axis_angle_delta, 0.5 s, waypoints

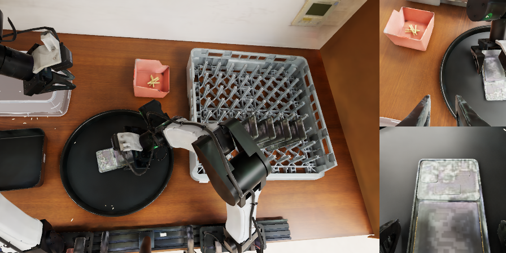R 259 83 21, -20 72 -66, 96 27 0, 92. L 384 205 241, 19 -64 -74, -97 -25 -3, 24. Camera 48 -12 760, 39 -15 -91, -3 -99 15

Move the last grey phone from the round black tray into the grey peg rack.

right position: 0.0 0.0 -0.3; rotation: -0.43 -0.32 0.85 0.7; gripper: 5.3
left position: 0.0 0.0 0.0; rotation: 0.06 -0.91 -0.41 0.1; gripper: 2.5
